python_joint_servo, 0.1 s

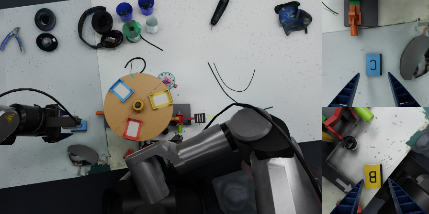R joints -67 -27 96 -111 -47 84 70, 200 -46 31, 10 -12 -99, -77 -64 0, 51. L joints -51 68 -72 -86 -81 -50 -16, 345 263 52, -1 -33 -94, -100 5 -1, 57. Camera 241 -57 859, 17 -2 -99, -11 -99 0
right.servo_j([-1.163, -0.471, 1.675, -1.934, -0.828, 1.468, 1.215])
right.gripper.move(0.051)
left.servo_j([-0.887, 1.184, -1.255, -1.498, -1.410, -0.878, -0.285])
left.gripper.move(0.057)

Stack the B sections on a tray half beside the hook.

right.servo_j([-1.161, -0.466, 1.677, -1.911, -0.827, 1.454, 1.202])
